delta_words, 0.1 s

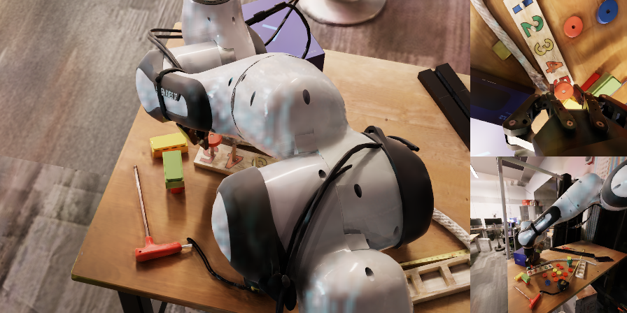R -30 1122 866, 0 100 2, -72 1 -69, 36. Camera 1190, 1 81 59, 100 -1 0

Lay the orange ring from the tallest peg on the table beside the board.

R up 32 near 23 tipnear 1 close 15
